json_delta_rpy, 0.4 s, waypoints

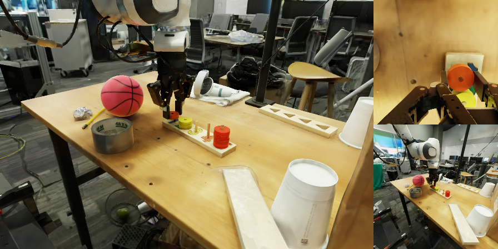R 560 54 43, 0 0 -100, 100 -4 0, 35. Camera 148 -384 305, 65 61 -44, 69 -72 2

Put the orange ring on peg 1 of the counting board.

{"arm": {"position": {"x": 9.6, "y": -0.2, "z": -4.1}, "rotation": {"roll": 0.1, "pitch": 0.1, "yaw": 0.1}, "grip": 0.00}}
